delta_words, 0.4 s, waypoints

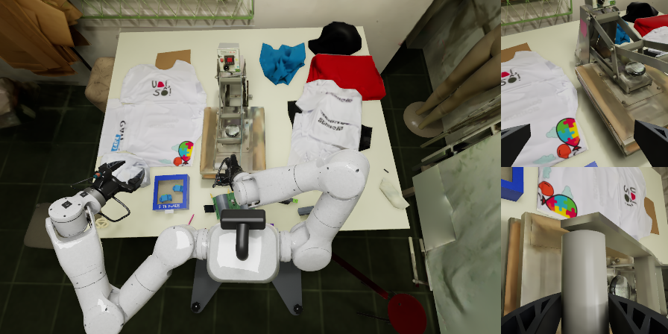R -105 979 333, -41 69 59, 2 -64 76, 31. L -442 853 285, 32 55 77, 92 2 -40, 90. Camera 1343, -1 95 32, 100 1 0

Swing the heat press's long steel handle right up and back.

R right 0 tipaway 0 close 5
